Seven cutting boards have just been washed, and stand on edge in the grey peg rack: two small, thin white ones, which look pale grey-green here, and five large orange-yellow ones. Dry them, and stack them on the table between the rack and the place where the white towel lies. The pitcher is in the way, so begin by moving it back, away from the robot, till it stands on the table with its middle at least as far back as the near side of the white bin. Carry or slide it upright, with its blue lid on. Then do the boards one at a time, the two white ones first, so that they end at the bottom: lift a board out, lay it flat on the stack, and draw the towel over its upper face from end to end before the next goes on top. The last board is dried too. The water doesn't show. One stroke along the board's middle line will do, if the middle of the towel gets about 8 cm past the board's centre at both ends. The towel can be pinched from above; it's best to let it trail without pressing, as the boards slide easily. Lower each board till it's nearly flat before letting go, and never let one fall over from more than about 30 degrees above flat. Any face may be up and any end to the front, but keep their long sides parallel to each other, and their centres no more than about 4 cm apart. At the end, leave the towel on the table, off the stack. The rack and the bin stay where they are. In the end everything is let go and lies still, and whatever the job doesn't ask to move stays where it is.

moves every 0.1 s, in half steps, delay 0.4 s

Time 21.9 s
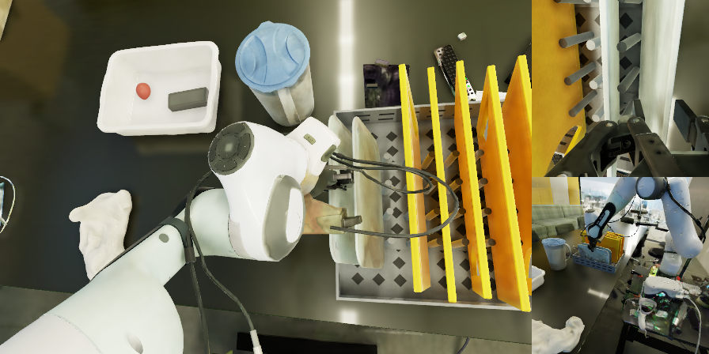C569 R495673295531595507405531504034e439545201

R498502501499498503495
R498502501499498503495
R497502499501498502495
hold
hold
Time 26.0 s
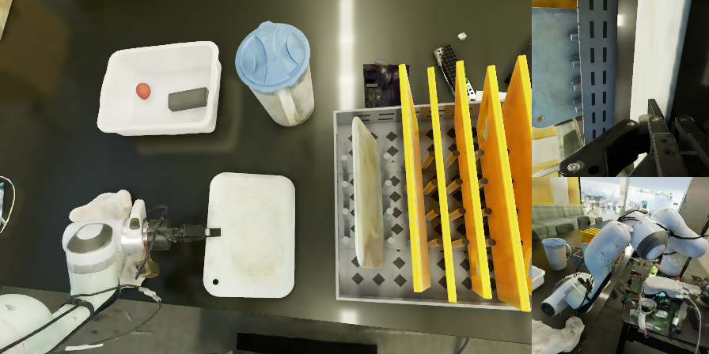C569 R420705277593536505464593497007e386590200

R494488514508502525537
R497476513509502531527
R501466506507502537537
R502460499507502539528
R498458492507504539538
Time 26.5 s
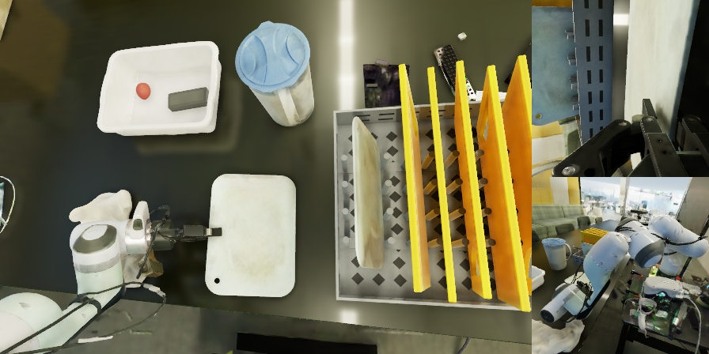C569 R419710278594535505465594498021e386596201

R495460485506504538529
R488462481506504529525
R484466481505502522517
R488468481505502513507
R494472483504502507500
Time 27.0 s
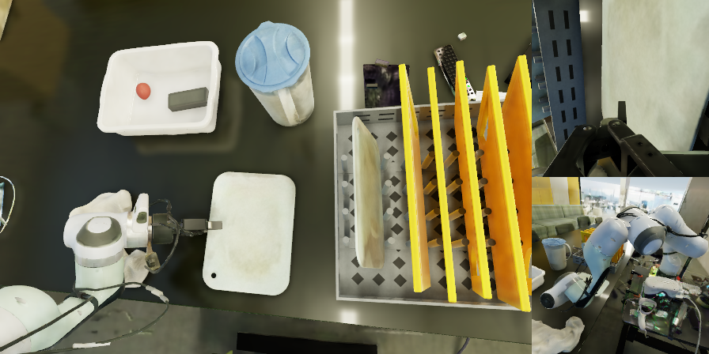C569 R418711282583555506445584499067e390586202

R502476486
R505480488
R507480492
R507480492
R506480495
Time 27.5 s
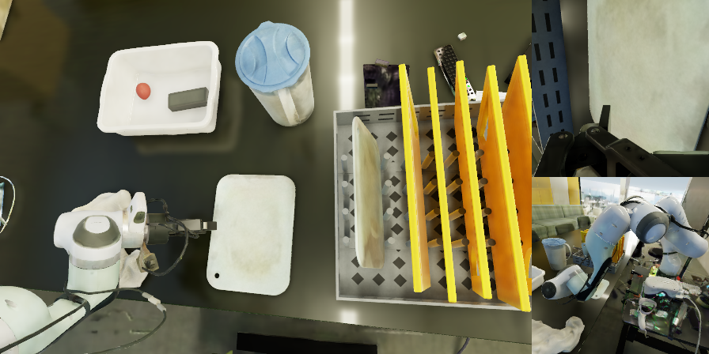C569 R415709281576564506436577500088e393577202

R504482496
R504488498
R503494501
R502500504
R501502506
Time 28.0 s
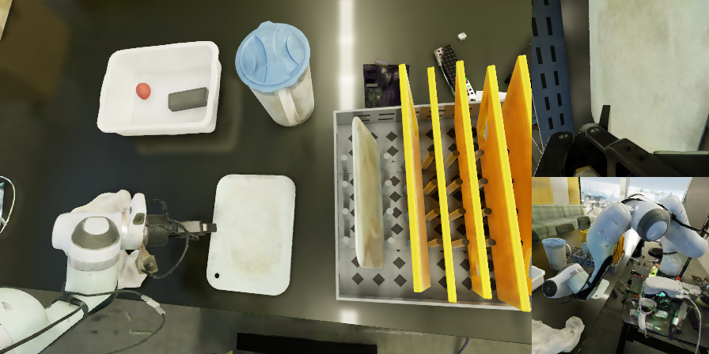C569 R415707279576565506435576501088e394575202

R501502506
R500502504
R500504504
R499504503
R499504503
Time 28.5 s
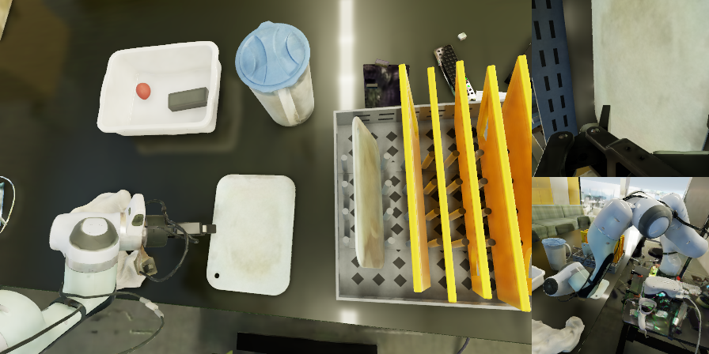C569 R416706279576565506435576502088e394573201

R499504503
R499504503
R500504504
R500502504
R501500506
R498500505
R498500505
hold
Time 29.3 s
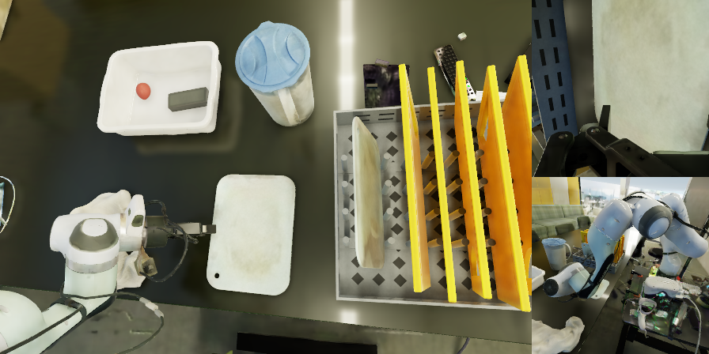C569 R415707279576565506435576502088e394573201

hold
hold
hold
hold
hold
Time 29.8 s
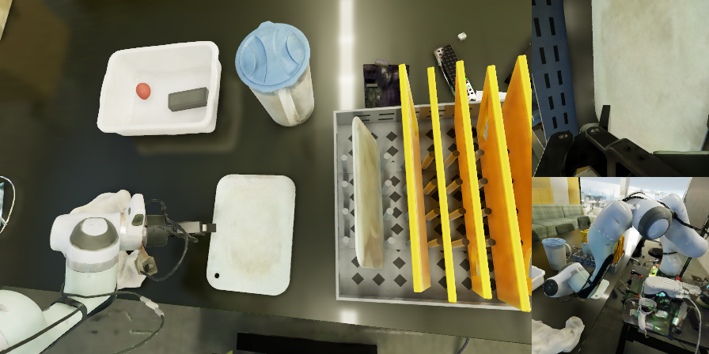C569 R415707280576565507435576502088e394573201

R482474500497496508500
R462450501495494516500
R422418492489486532500
R389390480483482547500
R356398450480478557500
R339412427475478562500
R333440410475476562500
R331460402476476559500
R332474404478474558500
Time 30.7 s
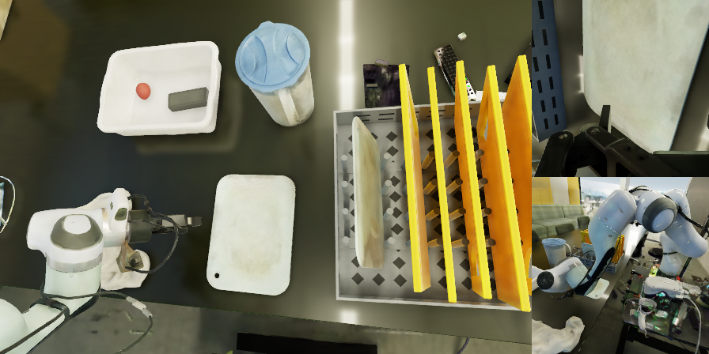C569 R404699283567573511426568496088e396567199

R333480405480474557500
R336478411479474556500
R339476413481476555500
R360478428483480547500
R382482439487482540500
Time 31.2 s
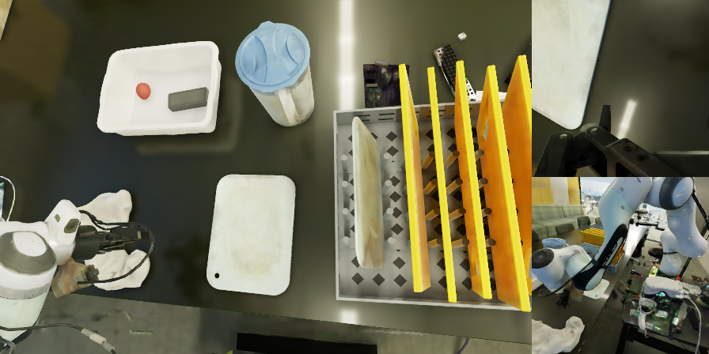C569 R370690270535593509409536479088e402553193

R413494452491486527500
R432504463493490517500
R458508474496494511500
R474506484496496506500
R486502494498496505500
